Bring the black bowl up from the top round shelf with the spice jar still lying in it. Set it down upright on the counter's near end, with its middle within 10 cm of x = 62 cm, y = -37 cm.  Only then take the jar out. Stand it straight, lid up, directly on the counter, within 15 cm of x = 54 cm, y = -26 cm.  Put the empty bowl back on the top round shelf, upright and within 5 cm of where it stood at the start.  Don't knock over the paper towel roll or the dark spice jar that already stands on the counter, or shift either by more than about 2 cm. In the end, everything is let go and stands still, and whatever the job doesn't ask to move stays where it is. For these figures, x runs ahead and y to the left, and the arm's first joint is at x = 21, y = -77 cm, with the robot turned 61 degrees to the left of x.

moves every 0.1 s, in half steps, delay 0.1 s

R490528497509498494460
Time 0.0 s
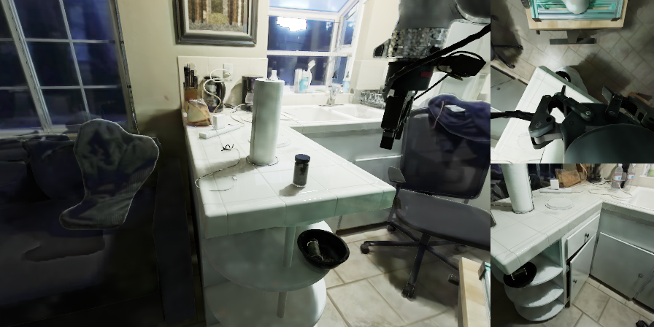C524 R576547368499600498435498424088e668467293

R479556495516498487460
R470580494525496481460
R475568497520498485466
R474572499523496485476
R473574500526496484485
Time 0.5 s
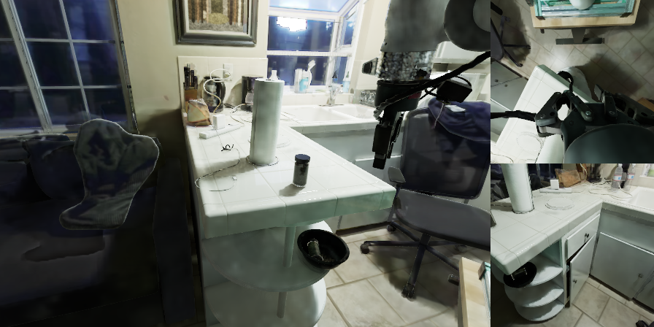C524 R572556366507600507437510423053e664466294

R468582500530496482494
R477564498522498486500
R474568499522498486500
R472570505525498486500
R468582504529496484500
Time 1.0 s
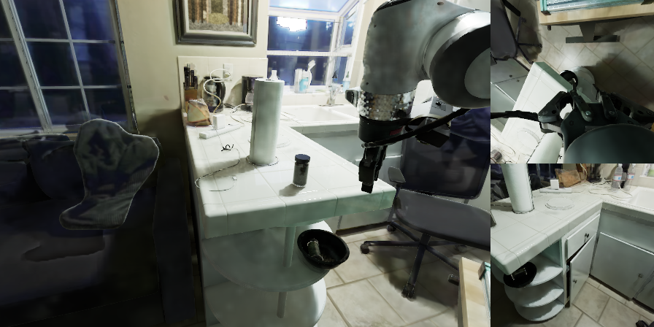C524 R567569364517596520441527424042e655464297

R473564503522496486500
R474570502522496486500
R474574506525496486500
R470582508528494485500
R468592507528494485500
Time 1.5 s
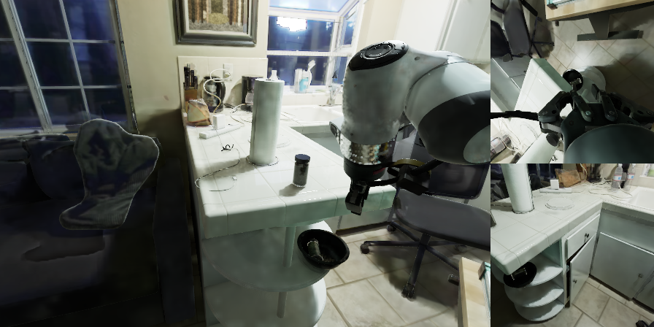C524 R564582363527589536447545428042e643463304

R467598509528492485500
R467598511526492484500
R474600513525490486500
R481600516526490484500
R487596518529490484500
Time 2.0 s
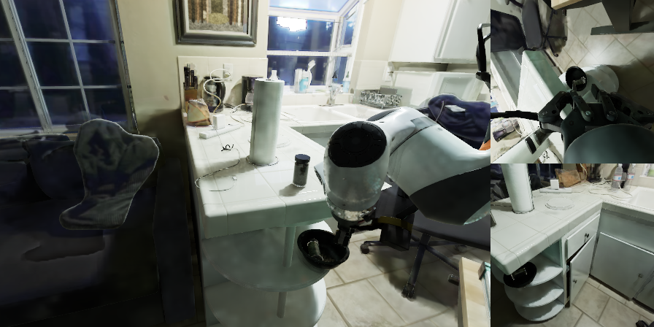C524 R561600364532578553458562434042e625466316

R492596519529488484500
R494594518530486485500
R499594522529486486500
R496568519521490491500
R498568523521490491500
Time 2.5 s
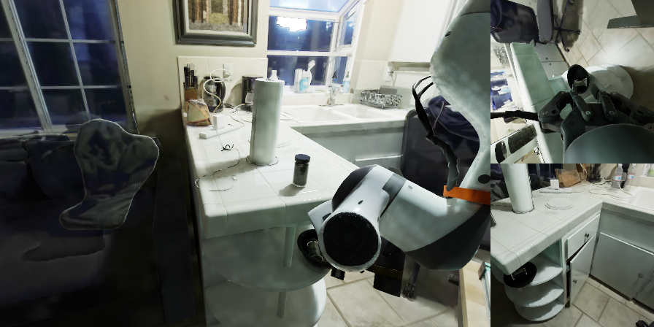C524 R562617367534565568470576442042e606475328

R498568530524486490500
R502576536529482491500
R500562527523486492500
R499566529522486493500
R495568538522482493500
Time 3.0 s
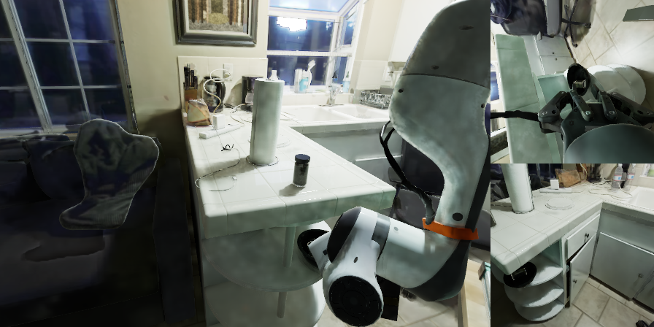C524 R564631371532555577479584449042e593487334

R494570543522480493500
R496556534518484496500
R494550533517484497500
R490540532516484499500
R490532532513486499500
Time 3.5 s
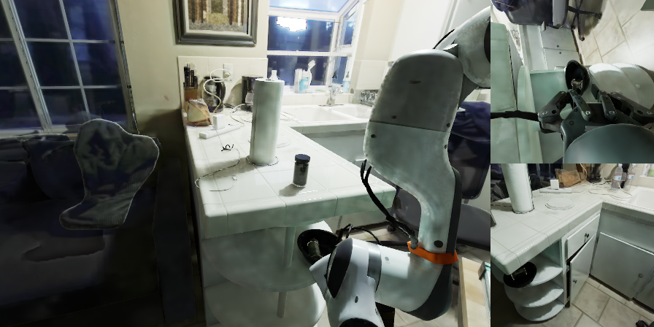C524 R565643376526547585488588455042e583498336

R492526529513488499500
R492520526510488500500
R492516521510490500500
R492512519509490501500
R491510516509490501500
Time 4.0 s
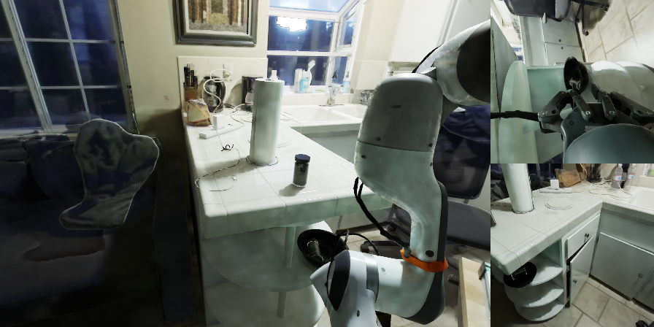C524 R565649381521543588492590458042e579505337

R491510516509490501500
R493510517509492501500
R492506514509494501500
R492500511507494500500
R493496507506494502500
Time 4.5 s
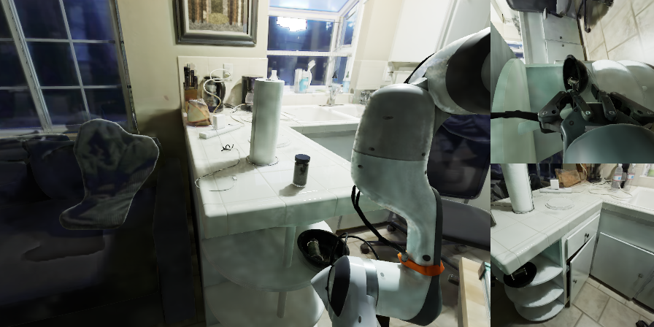C524 R565651382519541589493591459042e578508337

R491494506506496502500
R493492507506496502500
R494492505506496502500
R495494504
R498496503
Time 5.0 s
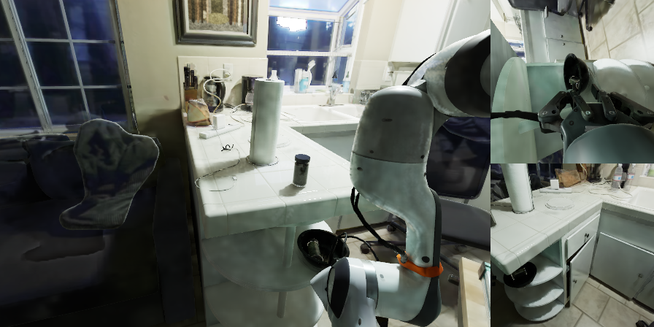C524 R565651383517540590493592461042e577508337

R499498502
hold
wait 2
R503508520500500500494
R504514532500500500494
R504518542498500499495
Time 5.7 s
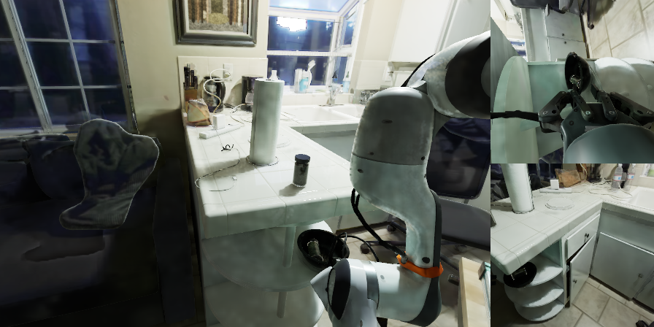C524 R564651384516538591493592462038e577509337

R504520532
R503522527
R502522521494504501500
R501522520493504500500
R501522520492504501500
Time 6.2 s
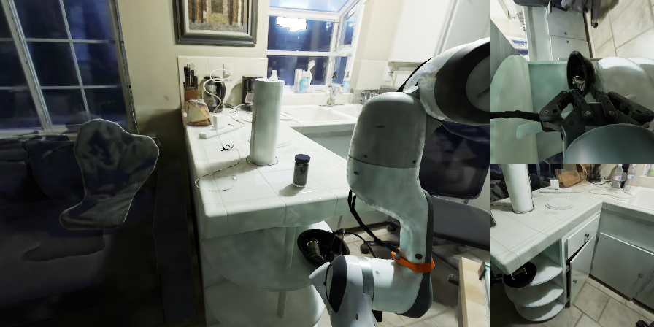C524 R565652391515536592494593465036e576511338

R502524518492502501500
R502524518492502501500
R503524517492502501500
R502522514492504501500
R503520507492504501500
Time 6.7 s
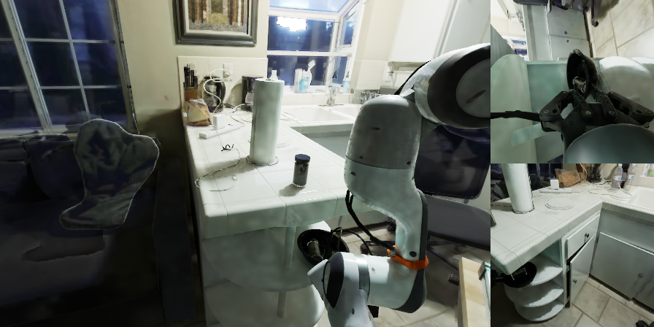C524 R565653394515536592494593465036e576512340

R502516504492502501500
R502516501492502501500
R503514500492502501500
R503514500492504501500
R501514498492504501500
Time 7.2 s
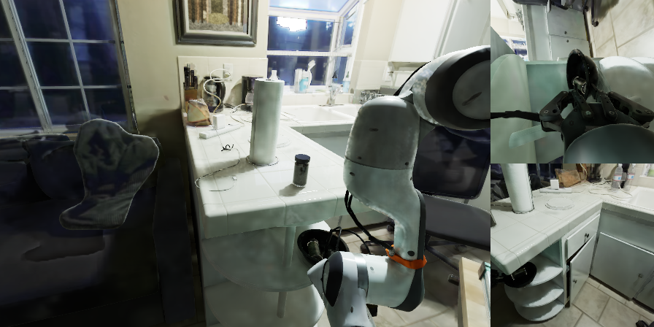C524 R565654395515536592494593465036e576512340

R503510500493502500500
R502506501
hold
hold
R497498498
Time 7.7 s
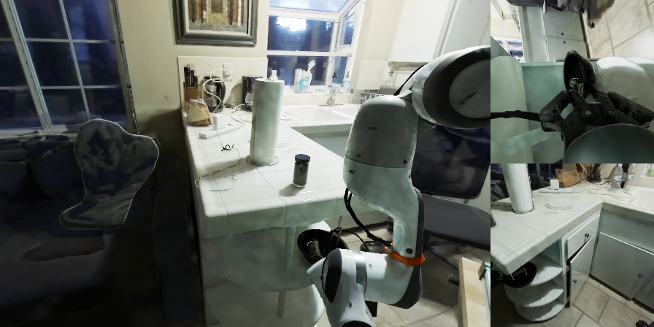C524 R566656395516539591492592462036e577513342

R497498498
R497498498
R497498498
R497498498
R500498497
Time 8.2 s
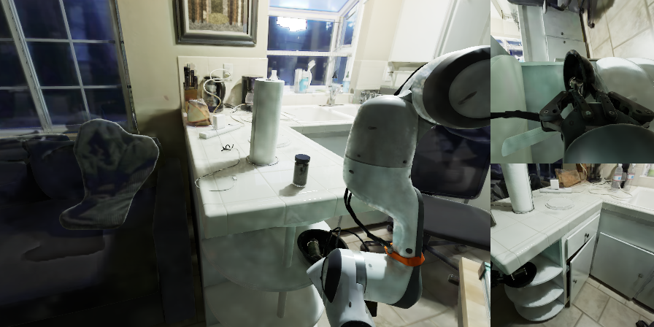C524 R565656395516539591493592461036e577512342

hold
hold
hold
R502496501500500500464
R502494501500500500464
R503494500500500500467
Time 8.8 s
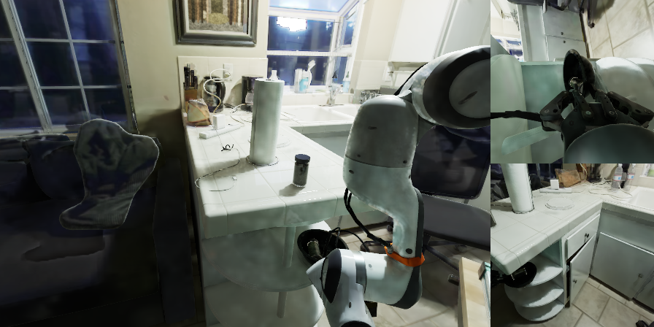C524 R565656395516539591493592461029e577512342

R503494500500500500476
R503494500500500500485
R503494500500500500494
R510482493
R516466487
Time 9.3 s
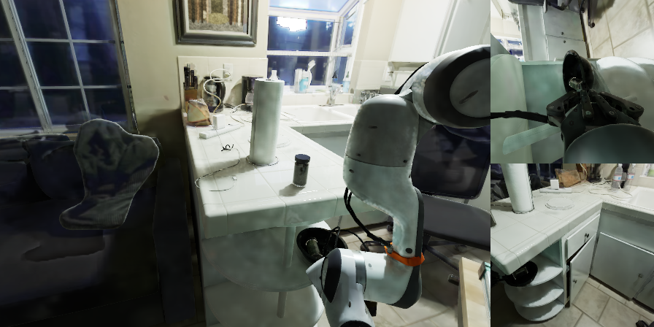C524 R565655395516539591493592461003e577512341

R516468487
R511472491
R508478496
R506482499
R504486501
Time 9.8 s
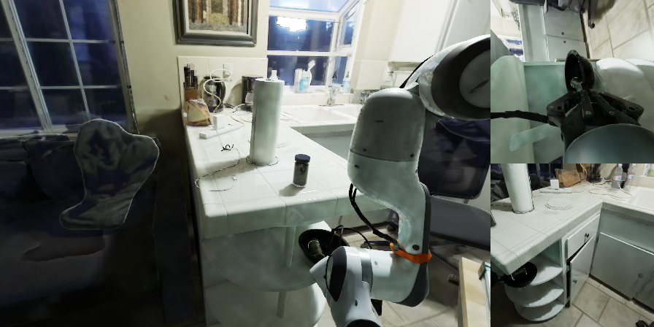C524 R566653393515540590494592461003e578509341

R504486501
R504488501
R504490501
R503494500
R503498500
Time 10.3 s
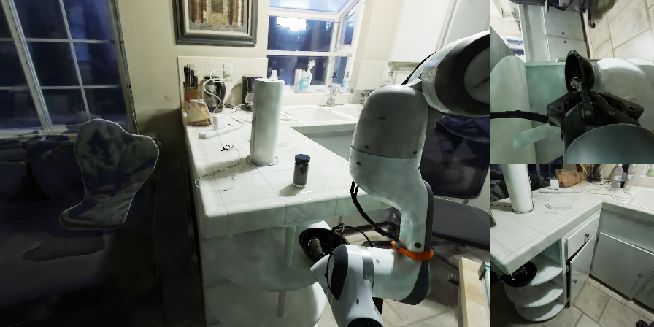C524 R566651393515540591494592461003e579508341

hold
hold
hold
hold
hold
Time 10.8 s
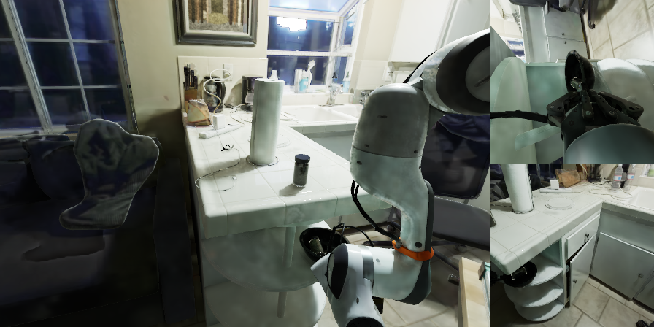C524 R567651393516540590494592461003e579508340

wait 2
R496498470506502499498
R496494440508502499498
R491488415513502499498
R491490430514500498498
R496486429513500499498
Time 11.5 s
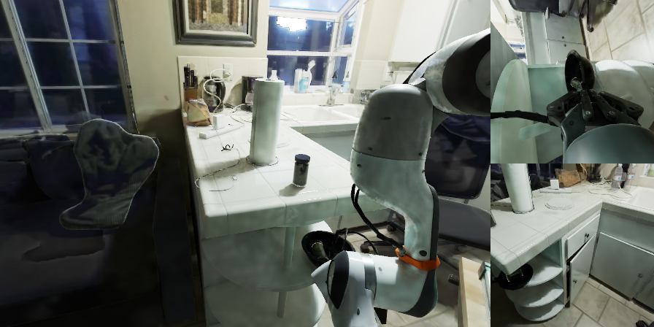C524 R566650386519539590493592462003e578508337

R505484430511502498498
R510478424508504499498
R509482443508502499498
R502474438507502500498
R497466434507502500498
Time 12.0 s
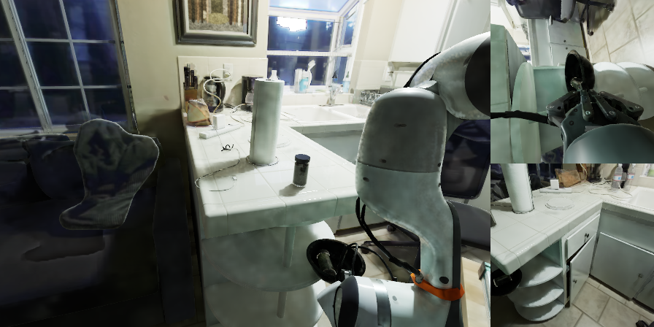C524 R567648371521536591493593465003e575508330

R494458425507502500498
R493462444507500500498
R486454444507500500498
R482450443
R476442434
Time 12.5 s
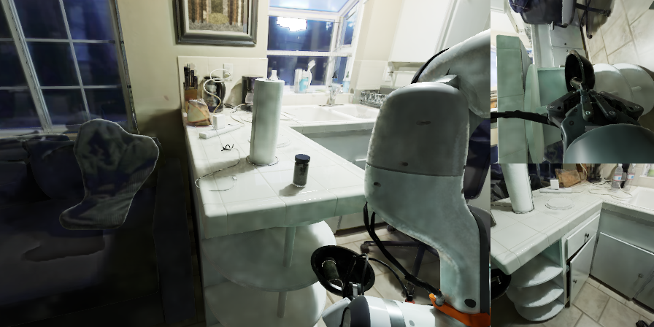C524 R566644358523535591492594466003e575506324

R477452449
R471438438504500498498
R466426424
R462404422
R459388422504500498498
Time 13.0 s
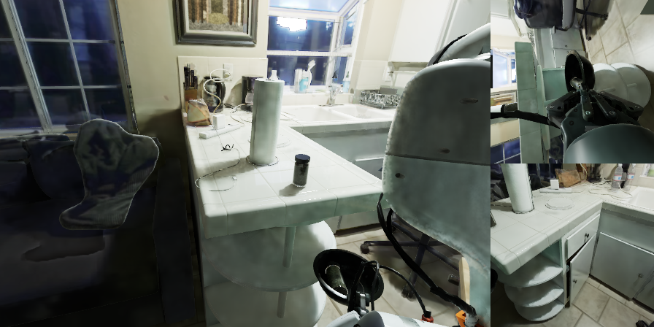C524 R563635345524535590490594466003e577500318

R467370442
R474358460
R483346483
R494336498
R500330507
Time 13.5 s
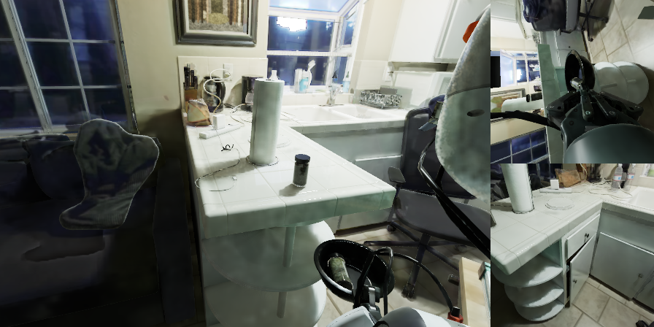C524 R557614334525535590489594467003e587488312

R505326511
R507326515
R509330519
R511344530
R514358539
